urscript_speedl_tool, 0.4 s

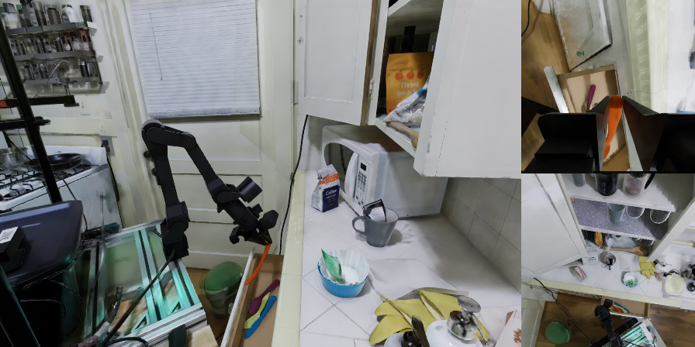R -2 525 711, 59 81 0, 77 -56 -31, 15. Camera 510, -2 36 93, 100 4 0

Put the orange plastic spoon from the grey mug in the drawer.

speedl(in_tool([-0.015, -0.021, 0.049, 0.05, 0.13, 0.23]), a=5)
rq_move(255)
